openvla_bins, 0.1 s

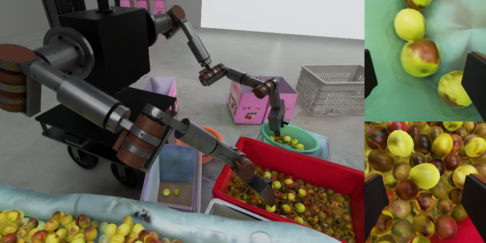R 316 288 847, 57 64 52, 39 34 -85, 61. L 505 44 1158, 35 76 55, -48 65 -59, 63. Base. Camera 952, 0 -83 -56

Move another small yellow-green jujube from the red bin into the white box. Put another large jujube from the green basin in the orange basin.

131 131 130 128 128 127 196 130 132 130 128 128 128 222 128 128 128
